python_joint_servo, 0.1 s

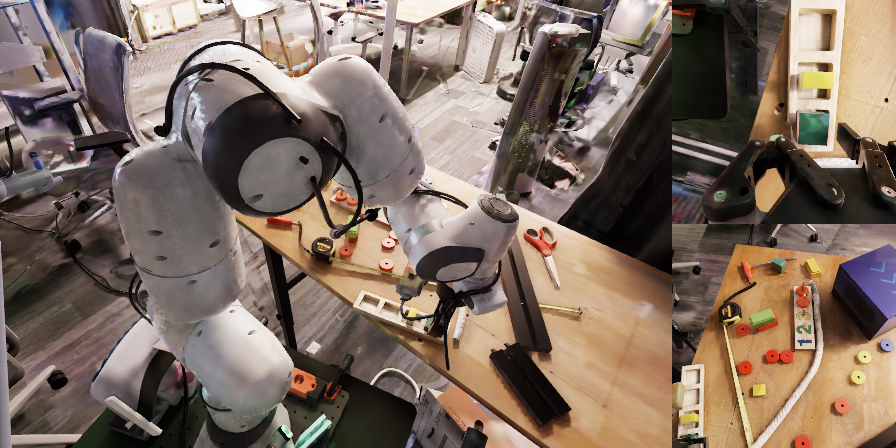R joints -14 2 -22 -147 10 144 41, 349 -241 33, -1 14 -99, 100 7 0, 49. Camera -183 -295 781, 64 36 -68, 48 -88 -1
arm.servo_j([-0.246, 0.038, -0.390, -2.573, 0.178, 2.521, 0.715])
arm.gripper.move(0.049)

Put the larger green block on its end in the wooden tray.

arm.servo_j([-0.245, 0.031, -0.390, -2.572, 0.173, 2.514, 0.720])
arm.gripper.move(0.048)
